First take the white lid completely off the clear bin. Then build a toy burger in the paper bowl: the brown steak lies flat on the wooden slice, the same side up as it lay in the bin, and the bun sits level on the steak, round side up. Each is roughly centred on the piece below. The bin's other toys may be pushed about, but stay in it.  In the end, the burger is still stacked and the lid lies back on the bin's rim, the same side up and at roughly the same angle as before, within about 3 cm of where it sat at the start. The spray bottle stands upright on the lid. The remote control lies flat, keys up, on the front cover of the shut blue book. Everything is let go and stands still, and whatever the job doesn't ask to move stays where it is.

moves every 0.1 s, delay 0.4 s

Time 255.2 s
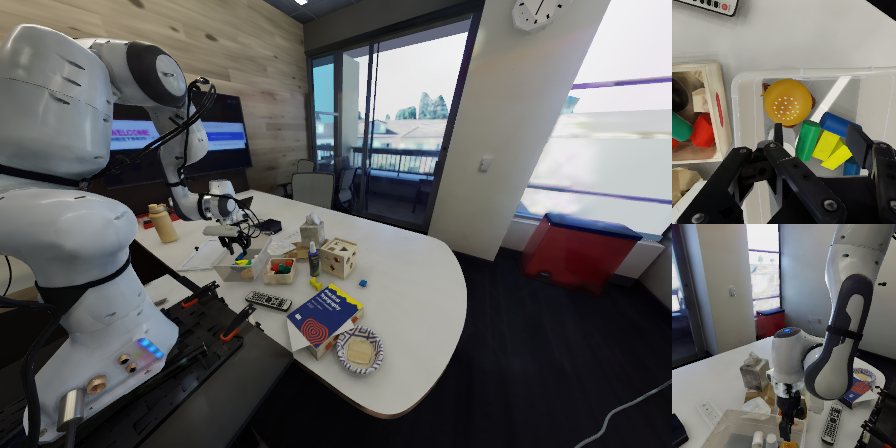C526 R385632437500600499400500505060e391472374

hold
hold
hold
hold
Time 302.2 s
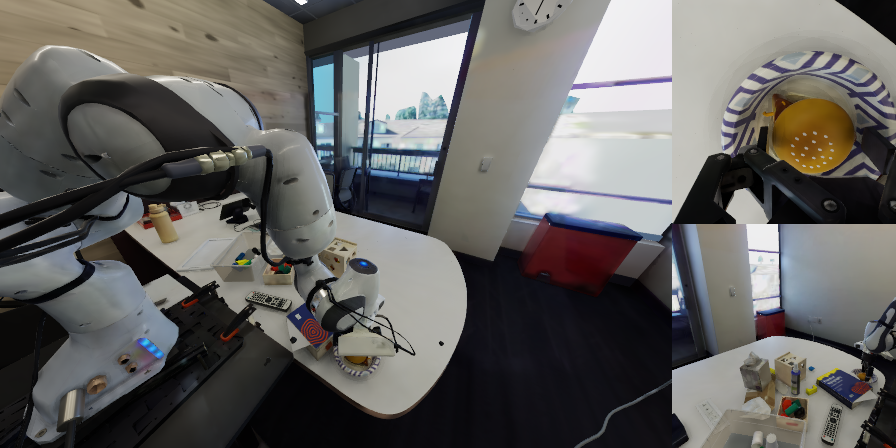C526 R515659341499600501400499501083e459499314

R463472532499502501460
R462479534499503501460
R464483534499503500460
R465486534500503500469
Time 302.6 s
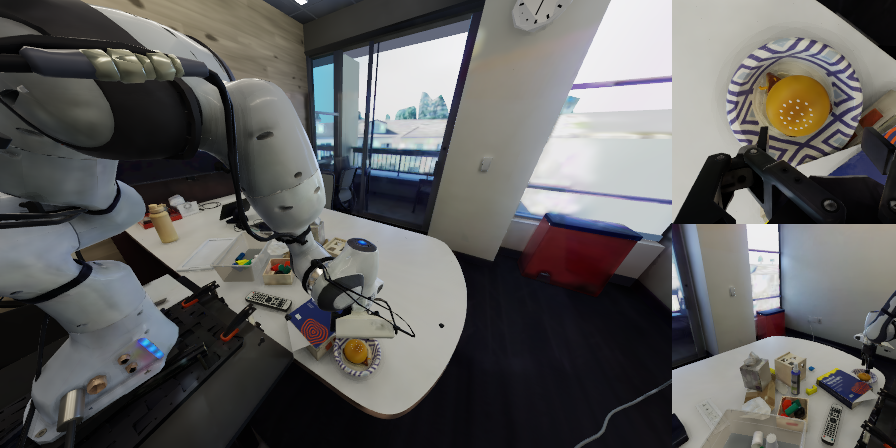C526 R512645344499600502400499499083e453489313

R466487534501503499478
R467488533501503499487
R467489533501503499500
R468490534501503499500
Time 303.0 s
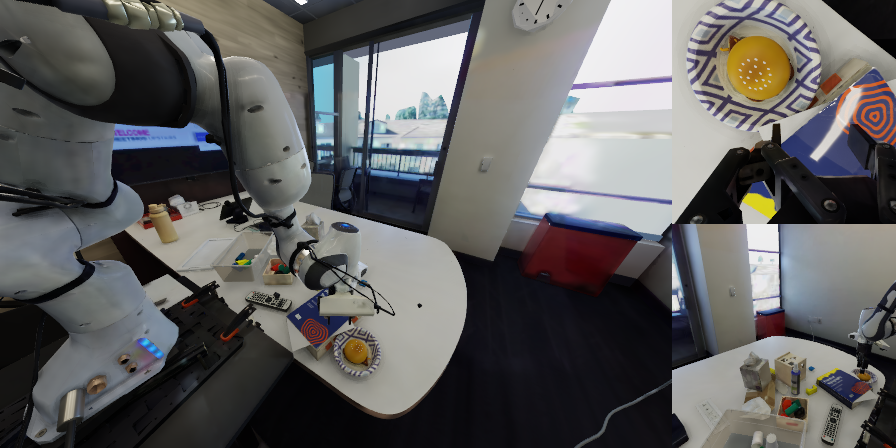C526 R501641354497600500400497498058e449482318

R468490535501503499500
R468490536501504499500
R468489536502504499500
R468489536502504499500
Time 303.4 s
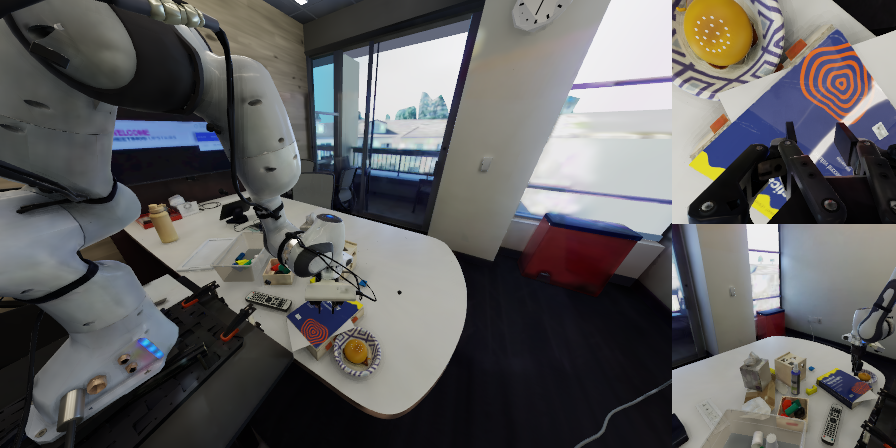C526 R490639364495600500400495497041e446479324

R468489536502504499500
R468490536501504499500
R469490536501504499500
R469490537501504499500
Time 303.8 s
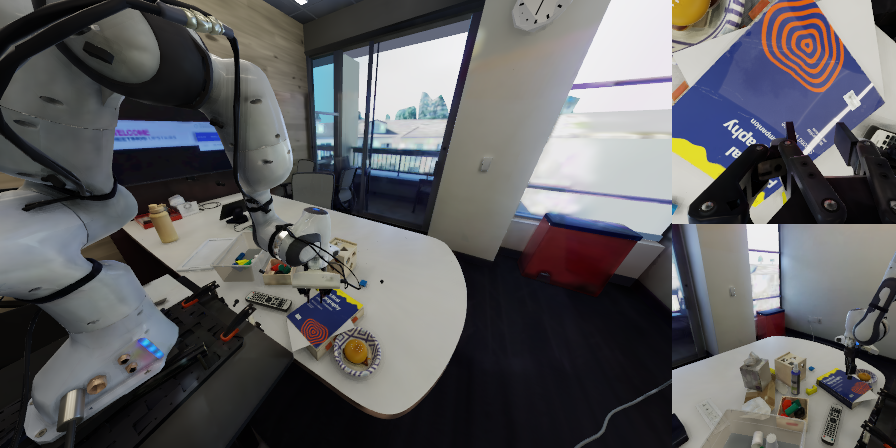C526 R479638374494600500400494496041e443477330

R469490537502504499500
R469490536502504499500
R468490536502504500500
R468490536501504500500
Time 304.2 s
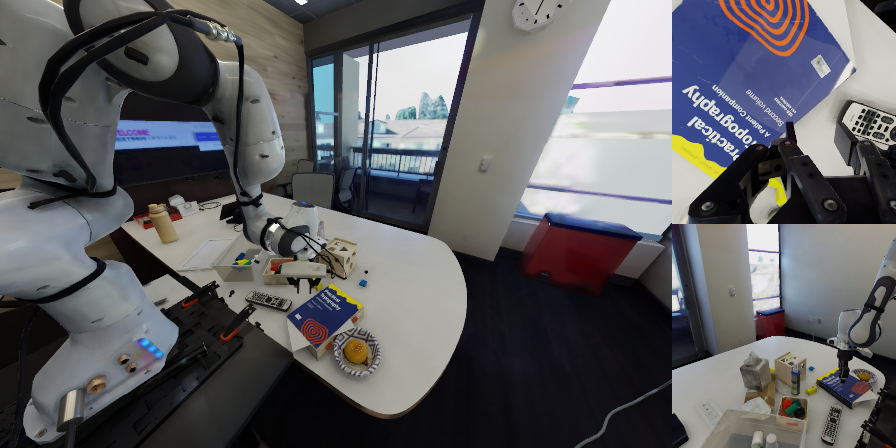C526 R469637384493600500400493496041e440475336

R469491535501504500500
R469491535500503499500
R468492535500503499500
R470492534499503500500
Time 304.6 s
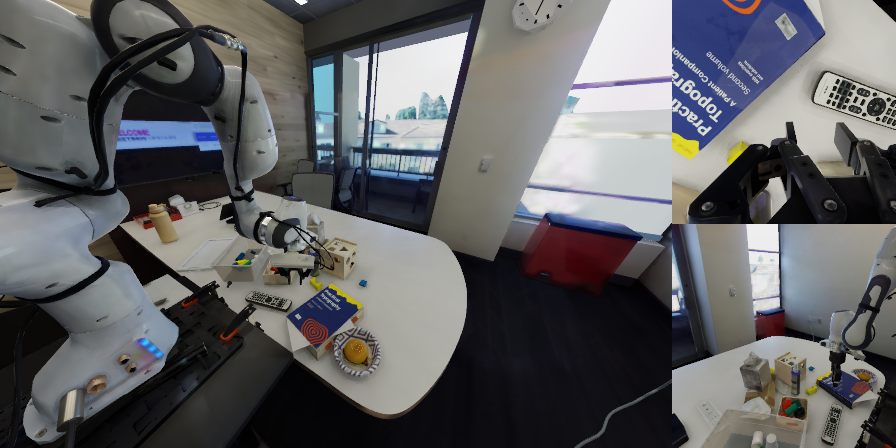C526 R459636393492600500400492496041e437474341

R471493536500504500500
R473494538500504500500
R483496530500504500500
R481497530500504500500
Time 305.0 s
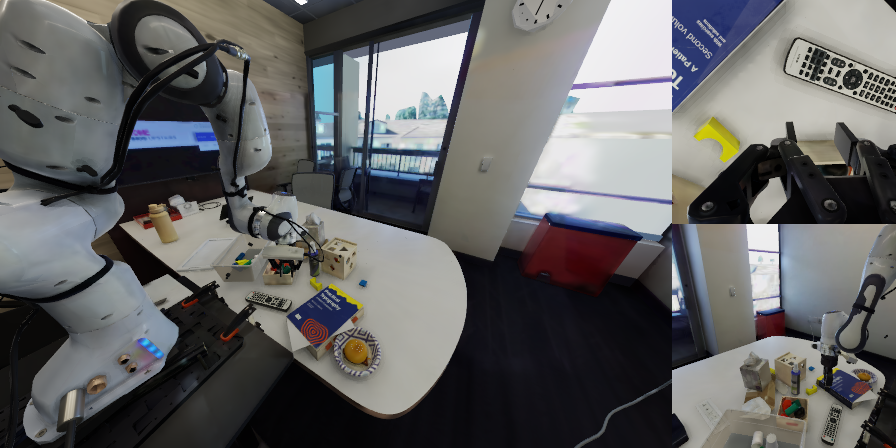C526 R448635404491600501401491495041e433474347

R477499532500504501500
R481500527500504501500
R476501530500503502500
R472502532500503502500
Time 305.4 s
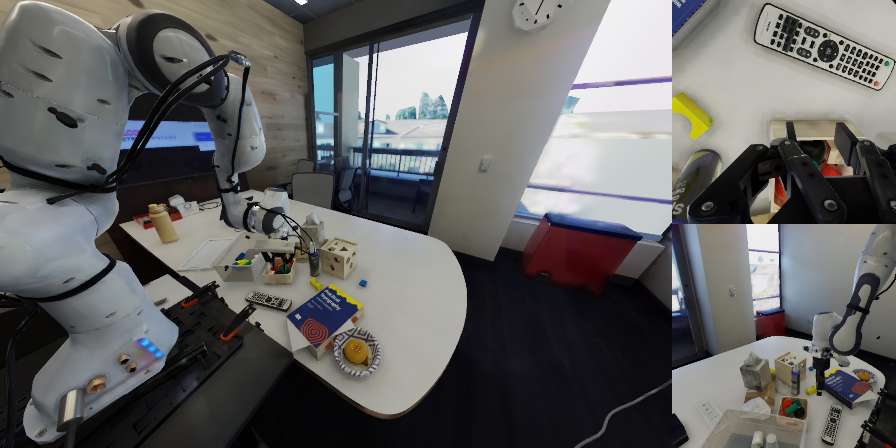C526 R439633412491600501401491495041e431473351

R479502527500504502500
R474502530500504501500
R471500532500504501500
R466500535500504502500
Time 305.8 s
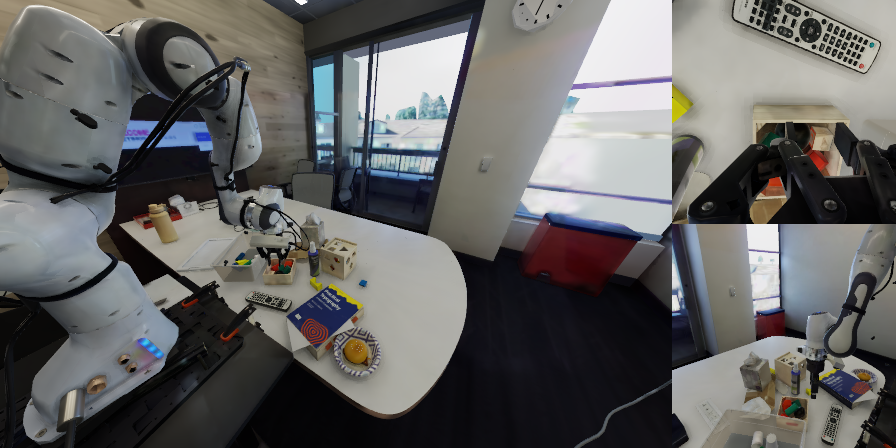C526 R432632419490599501401490494041e428474355

R462499538500503502500
R461499538500503502500
R462499538500504502500
R461499537500504502500
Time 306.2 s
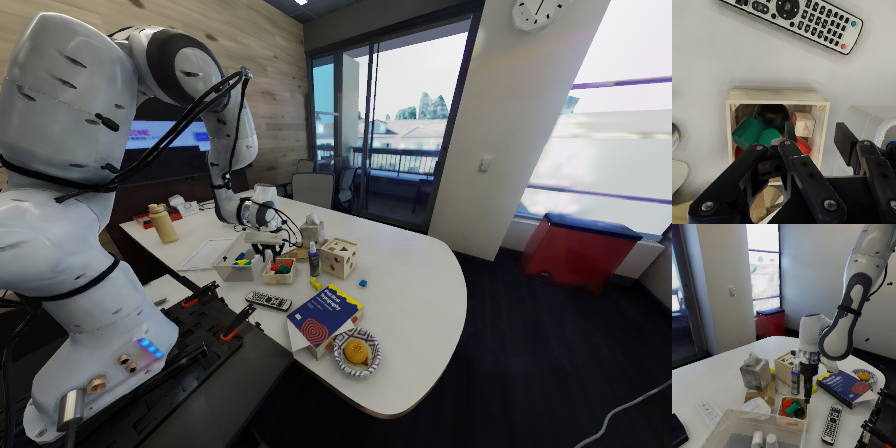C526 R423632425489599501401489494041e426474359

R461499537500504502500
R460500536499504502500
R460500536499504502500
R459500536499504502500
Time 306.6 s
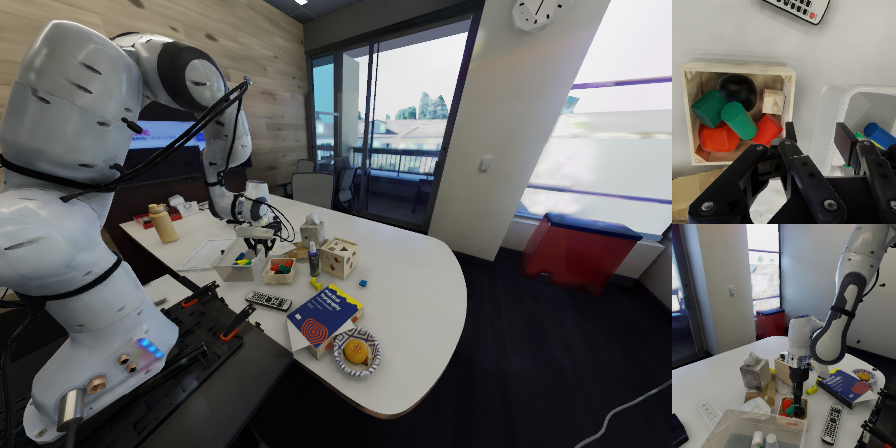C526 R412631434488599501401488493041e422475364

R459500536500503502500
R458500535500503502500
R457500535500504502500
R457500535499504502500
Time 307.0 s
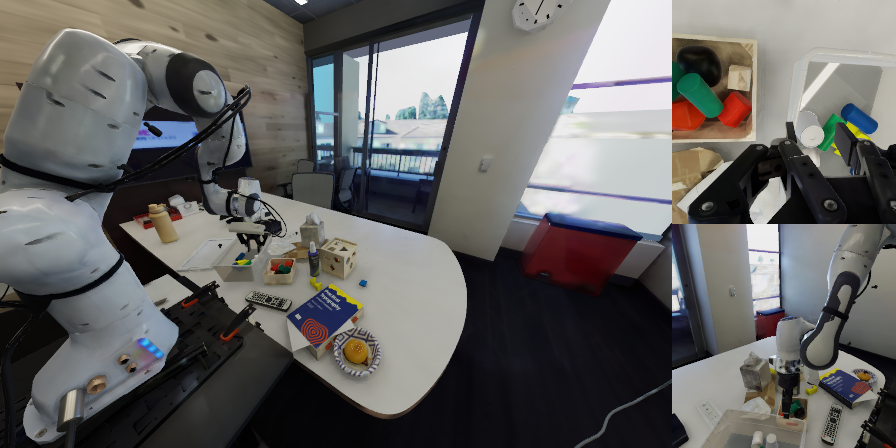C526 R400630442487599501401487493041e418477368

R457500535499504502500
R457500535499504502500
R457501535499504503500
R456501534499504503500
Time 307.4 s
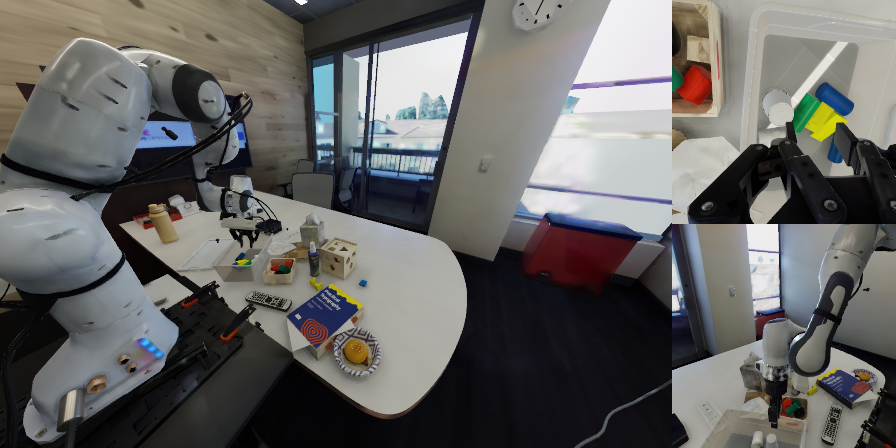C526 R388629450486599502401486492041e413479373

R456502535499504503500
R456502534499503503500
R455502535499503502500
R455502535499504502500
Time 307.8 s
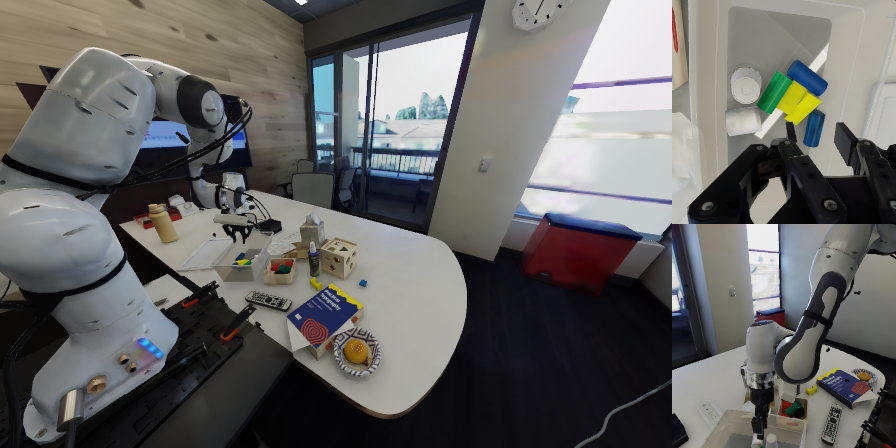C526 R376627458485599501401485492041e408481378

R455502535499504502500
R455503535499504502500
R456505535499504502500
R458506535499504502500
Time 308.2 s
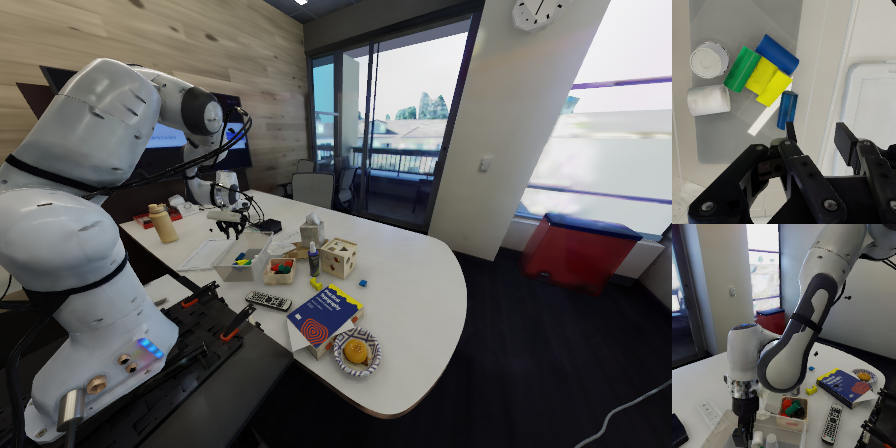C526 R363626466484599501402484491041e404485382

R459510536500504502500
R459513537500503501500
R462516535500503501500
R465523533
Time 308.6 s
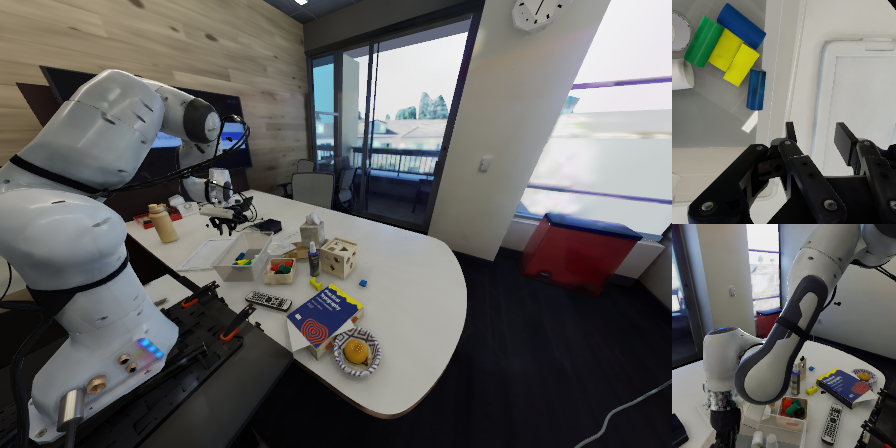C526 R351625474483599502402483491041e398489387

R471528529501503500500
R477530526501503500500
R481529523
R485524520501503500500
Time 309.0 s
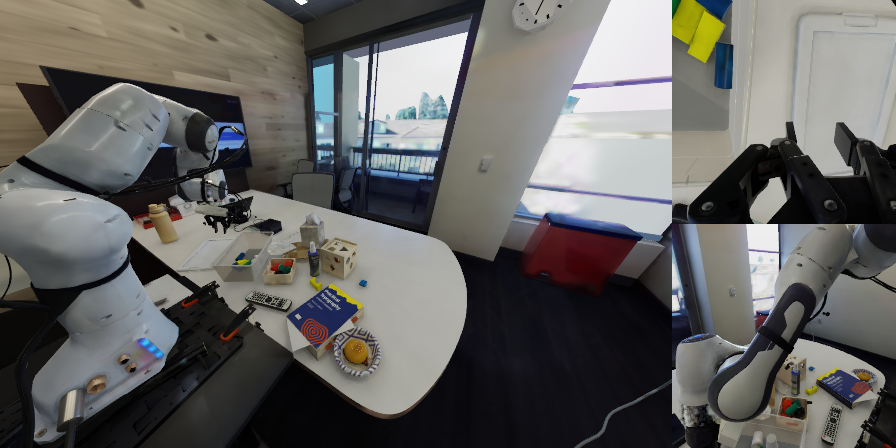C526 R340626482482598502402482490041e392495391

R490522517
R494519514501502500500
R496518512
R497515510
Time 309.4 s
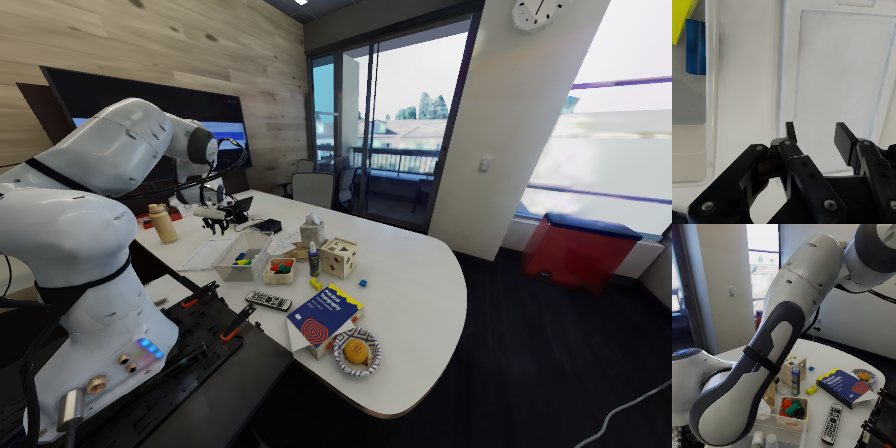C526 R333632486481598503402482490041e388503395

R498511507
R498507504501501500500
R498504502500501500500
R498502500
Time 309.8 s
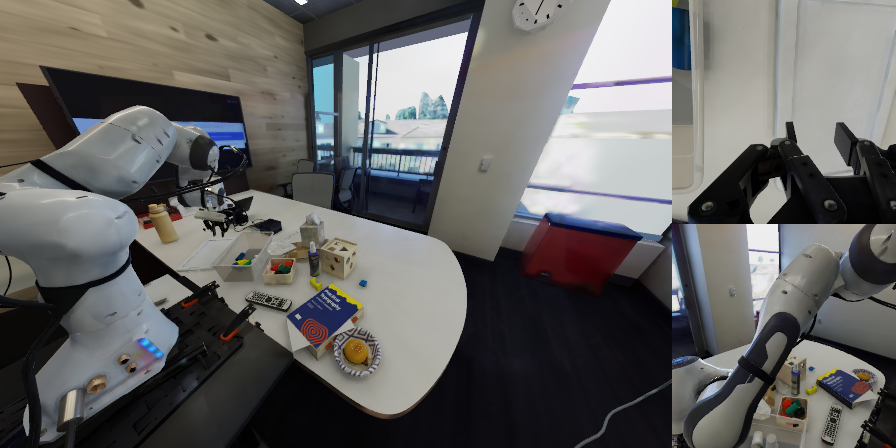C526 R331635488480598503402481490041e387507396

R498502500
R498502500
R498502500
R498502500
R498502500
R498502500
R499502500
R500502500
R500502501
hold
